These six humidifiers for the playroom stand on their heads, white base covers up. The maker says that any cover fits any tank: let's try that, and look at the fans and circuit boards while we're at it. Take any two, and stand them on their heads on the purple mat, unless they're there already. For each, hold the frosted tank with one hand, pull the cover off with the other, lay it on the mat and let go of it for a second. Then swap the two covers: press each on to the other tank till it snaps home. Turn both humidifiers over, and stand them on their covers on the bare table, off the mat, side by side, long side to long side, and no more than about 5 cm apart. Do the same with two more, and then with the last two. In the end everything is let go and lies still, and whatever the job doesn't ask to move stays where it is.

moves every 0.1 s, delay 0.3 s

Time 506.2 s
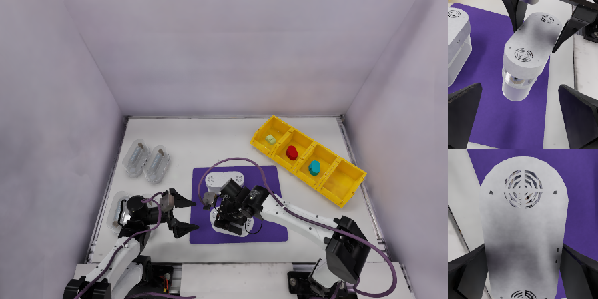C556 R505721319459591507520502598070 L476708320598506519520483404086

R500505502
R500505501
R499505502
R500505502
R500505502
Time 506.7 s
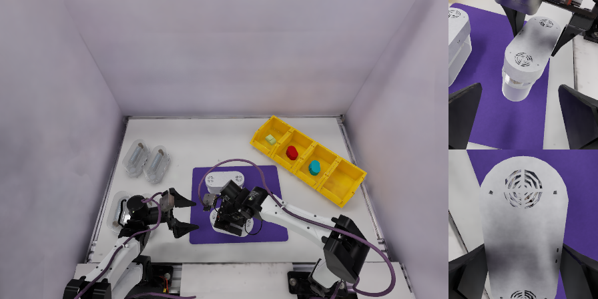C556 R505723318459591506520502598070 L476708320598506519520483404086

R500505502
R499505502
R499505502
R499505502
R499505502
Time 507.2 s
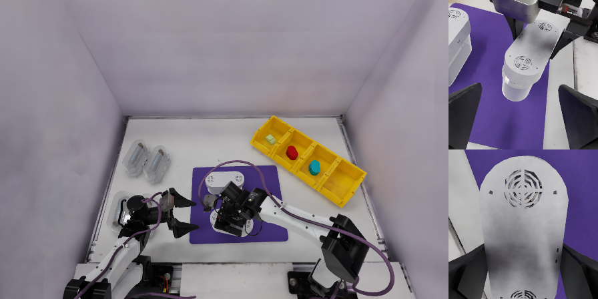C556 R505725318459591506520502598070 L476708320598506519520483404086

R499504502
R500505502
R500506501
R501507501
R500500500
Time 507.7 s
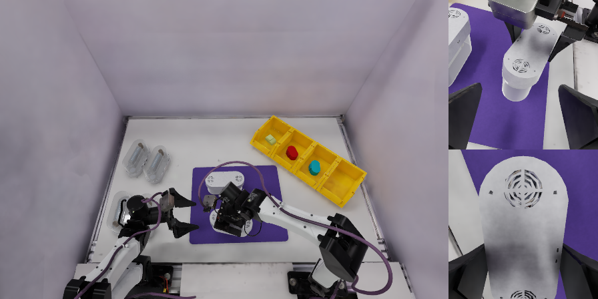C556 R504726319458591507520502598070 L476708320598506519520483404086

R500500500500500500490
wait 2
R500503500
R500505500
R504509497498500497490
R508513495497500495490
R511518492496500493490
R514523490494500491490
R518527488493500489490
R520530486492500488490
R521528486493500488490
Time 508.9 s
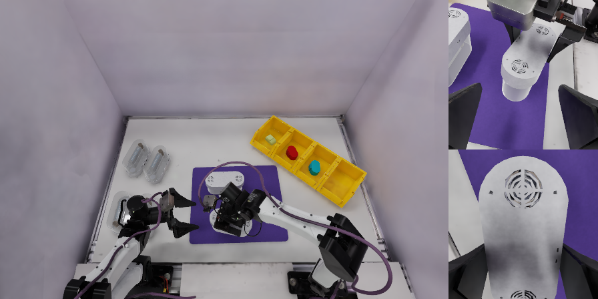C556 R504727319458590507520501598070 L476708320598506519520483404086

R522529485492500488490
R524531483492500487490
R526533482491500486490
R527535481491500485490
R529537480490500484490
R531539479489500483490
R531539479489500483490
R531539479489500483490
R531538479490500483490
R531538479490500483490
R531538479490500483490
R531539479489500483490
R531538479489500483490
R531538479490500483490
R531537479490500483490
R522527485493500488490
R514517490495500493490
R506508495498500497490
R498498501501500502490
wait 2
R499490500
R499481500
R499468500497503504490
R498455501495505508490
R496446505491509514490 L498490504494497496500
R494441510490513519490 L497481509488494493500
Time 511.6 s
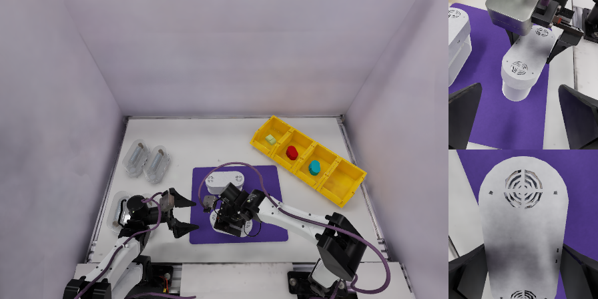C556 R505728319459591506520502598070 L476708320598506519520483404086

R493440515488516522490 L494476518484491489509
R491441517487516523490 L490475526482489487509
R488444519487515524490 L488477534482488486507
R486447522486515525490 L487477536483488486500
R485451525486515525490 L487475537486488486500
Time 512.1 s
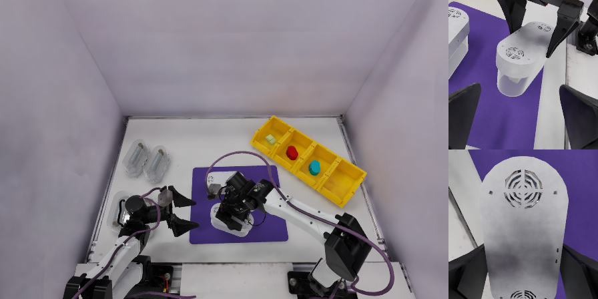C556 R505718321450587500532518593070 L475705322597503522522470407090

R483454528486515526490 L486471538489487486500
R480459533487514526490 L486469542490486486500
R479463535487514526490 L485470543490486486500
R479464537488514527490 L485472543489486486500
R479463539489514527490 L484474543488486486500
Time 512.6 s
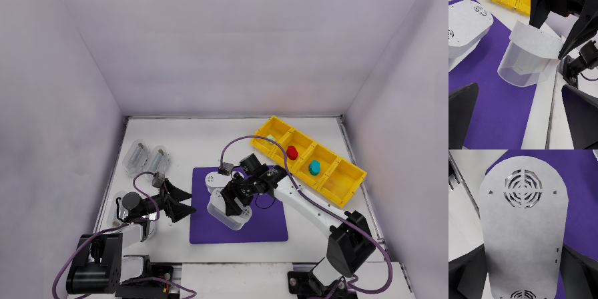C556 R503709329433574498545543579070 L471704333593498536527438426093

R479462540489514528490 L483476543487485486500
R480464539489513528490 L483477543486485486500
R482467538488513528490 L482478544486485486500
R484468537488513527490 L482479545485485486500
R486470536488513526490 L481482545483485486500
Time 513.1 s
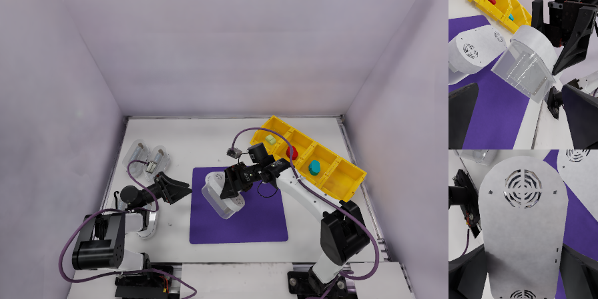C556 R498705343417556503548568556070 L466700348586494551525418448093

R487469537489513526490 L481484545482485486500
R488468537490513526490 L480485545481484485500
R489466537490513525490 L480486545480484485500
R490464538491513525490 L481486545480484486500
R491463538491514525490 L483486546481485486500
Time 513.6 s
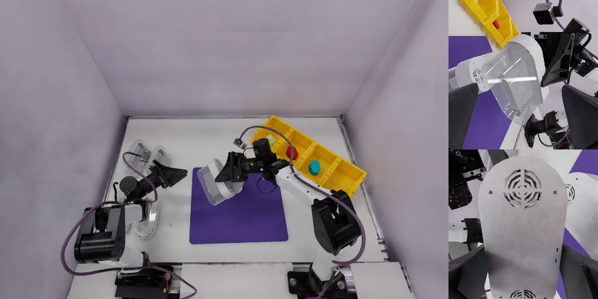C556 R494704354409539511540585534070 L462696360578494563518407469093

R495465529496510520490 L486488535487488490500
R497467528497510519490 L497491528489489491500
R498467529498511517490 L505492520491491493500
R499468531499512517490 L511489519493492493500
R501472526501510513490 L508485516497494495500
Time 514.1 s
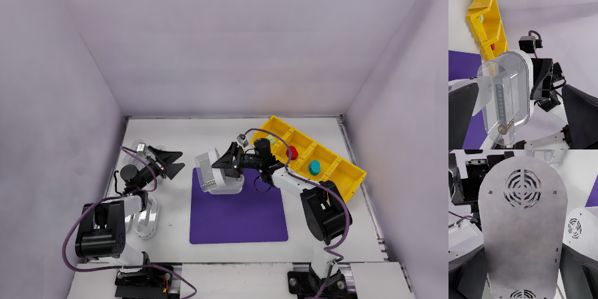C556 R490702365405523520525596511070 L458695373567500574506400494093

R502471524502510512490 L501482514501494497500
R502470522503509512490 L496482512504495499500
R502469523504509512490 L496481510505496499500
R502471522504509511490 L497479508507498499500
R502472522504509510490 L498478507507498500500
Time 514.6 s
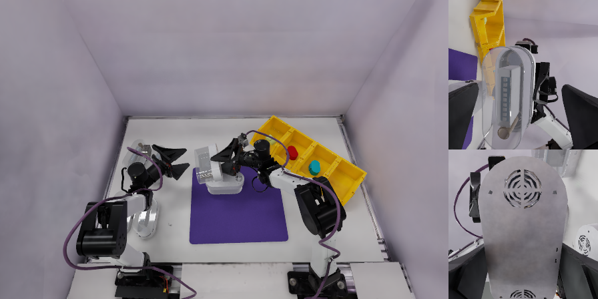C556 R488701370405515527515599499070 L461697376563507578501400508093

R502469522504509510490 L498480506507499500500
R502467520506508510490 L499485503506499500500
R502467517507506509490 L499490500504500500500
R502467515509505508490 L500493499503500500500
R502466513510504507490 L500494499
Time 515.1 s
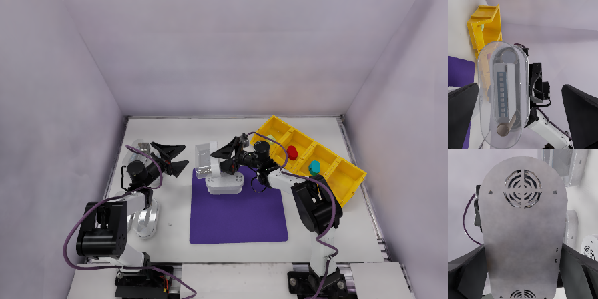C556 R487701374406512532509599491070 L460695378561505579500400506093

R502466513511504507490 L500496499
R502466512511504506490
R502468511510503506490
R502473509509503505490
R502480506506502503490
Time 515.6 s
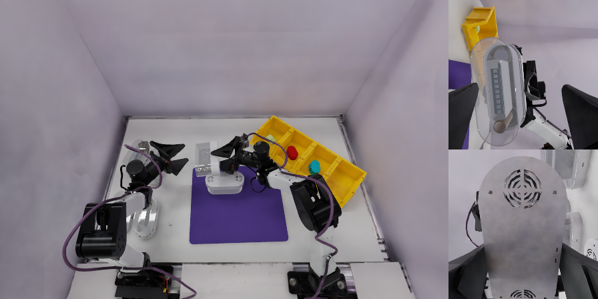C556 R487700375407510534506599489070 L460693378560502580500400503093

R502489503504501501490
R501495500
R500496499
R500497498
R500497499
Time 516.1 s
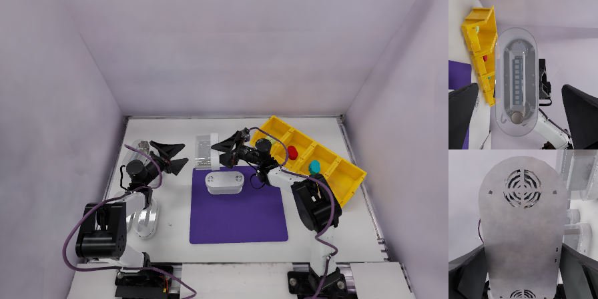C556 R488694378407503537501600497070 L460692378560502580500400503093

R500498499
R500497499
R500498499
R500498499
R500498499
R500498499
R500498499
R500498499
R500497499
R500498499
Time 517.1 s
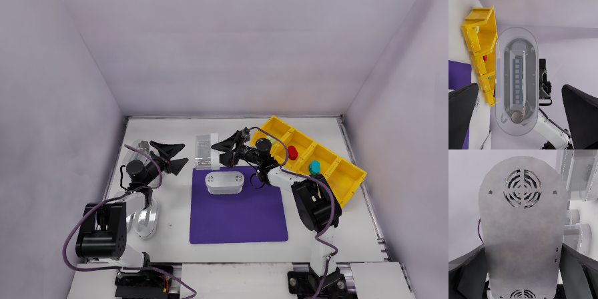C556 R488694379407503537502600497070 L460692378560502580500400503093

hold
hold
hold
hold
L506501503
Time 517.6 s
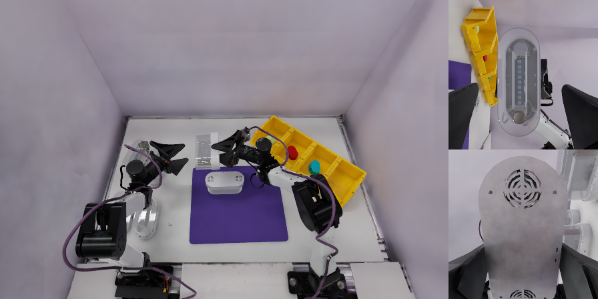C556 R488693378407503537502600497070 L460692378560502580500400503093

L513501505
L519502507
L522502510
L521502511
L520503511
L521504509
L522504508
L516504508
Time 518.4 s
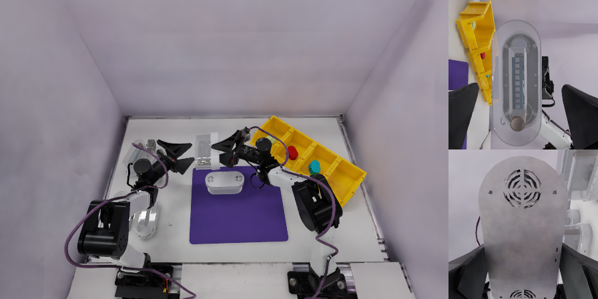C556 R488693378407503537502600497070 L468692379562502578500400502093

L513504508
L511503509
L512503508
L511503507
L507504507
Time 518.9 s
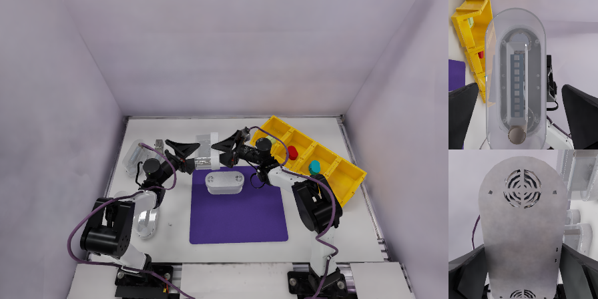C556 R488693378407503537502600497070 L475692379562502579500400502093

L503504507500498500483
L501505507499498500483
L501505506499499500460
L500503505500499500460
L500503504500500500460
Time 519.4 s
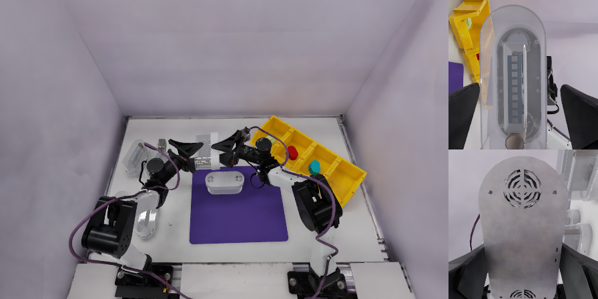C556 R488693378407503537502600497070 L477692380561502579500400502079

L500501502500500500460
L500501502500500500460
L500501502500500500460
R499504499499500500525 L500501502
R499506499500500500525 L500501502
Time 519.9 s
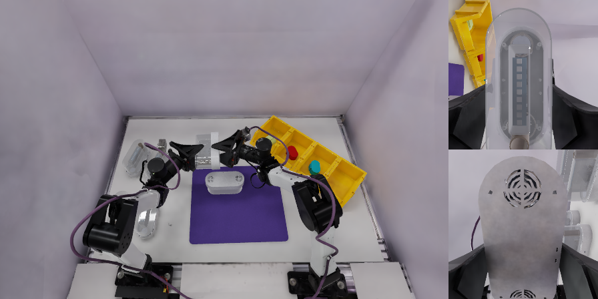C556 R488693379407503538502600497070 L477693381560502580500400503061

R499509499500500500524 L500501502
R499513499 L500495501
R499513499 L500493500
R499513499 L500494500
R499514498497500499500 L500495500
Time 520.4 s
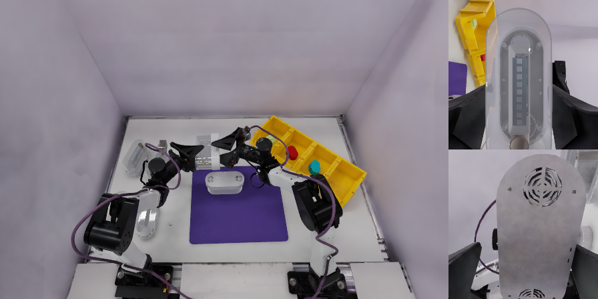C556 R488692379408501538501600500094 L477695381560504580500400505061

R499514498497500499500 L500495500
R499514498497500499500 L500495500
R500514498496499499500 L500496500
R500515499496499499500 L500497500
R500515499496500499500 L500497499
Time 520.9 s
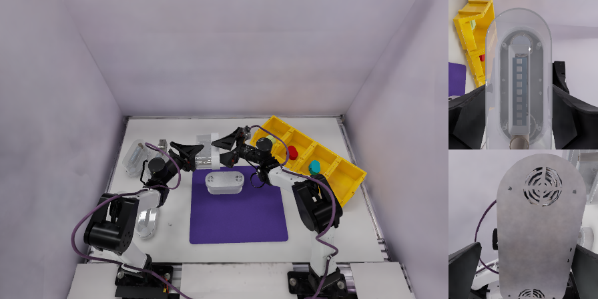C556 R488691379408500538500600501094 L477694382560503580500400504062

R499514499496500498500 L500497499
R499514499495500498500 L500497500
R500513501496500498500 L500497500
R500512501496500498500 L500497500
R500510501496500498500 L499497500
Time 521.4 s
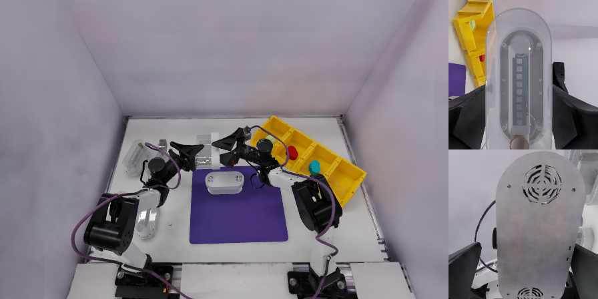C556 R488692379408499538499600502094 L477694382560503580500400504062

R500506500497500499500 L500498500
R500502500 L500498500
L500498499
L500498500
L500498500
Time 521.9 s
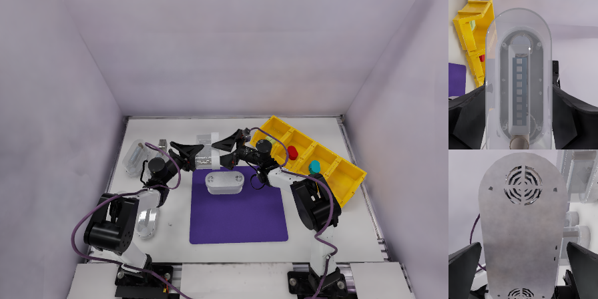C556 R488695379408501538501600498094 L477694382560503580500400504062

L500498500
L500498500
L500498500
L500498500
L500498500
L500498500
R504497500 L500498500
R507496500 L500498500
R511496500 L500498500
R516496500
R525493502 L488498499501500502490
